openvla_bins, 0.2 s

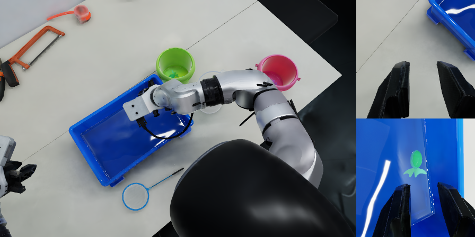R -100 -51 700, -50 4 86, -43 -88 -21, 30. L -337 105 531, 4 -15 99, 98 18 -1, 31. Camera 726, 0 -31 -95

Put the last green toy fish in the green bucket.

125 132 130 128 125 130 99 128 128 128 128 128 128 98
